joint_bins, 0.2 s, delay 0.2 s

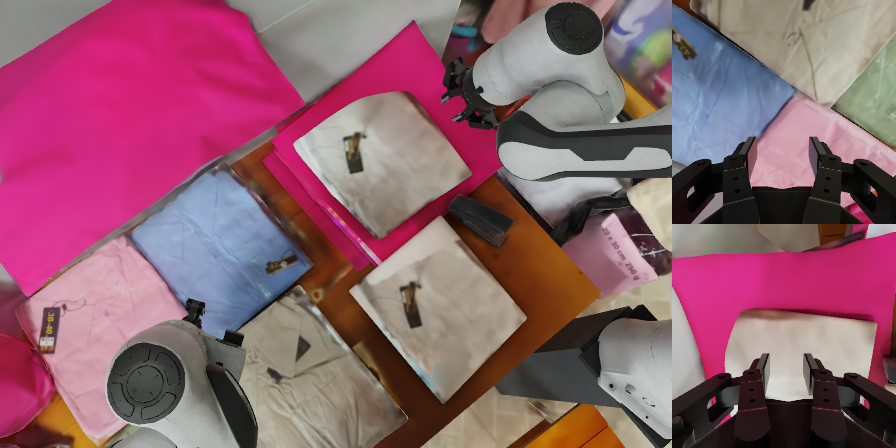R joints -7 3 10 -138 -5 160 52, 566 -275 190, 32 0 -95, -95 0 -32, 31. L joints -8 -8 13 -149 8 156 95, 492 341 195, 26 4 -97, -60 79 -13, 47. Camera 311 184 968, 24 -18 -95, -59 -81 0

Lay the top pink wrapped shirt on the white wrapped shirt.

126 101 119 113 134 105 114 99 139 157 114 142 95 153 193 70
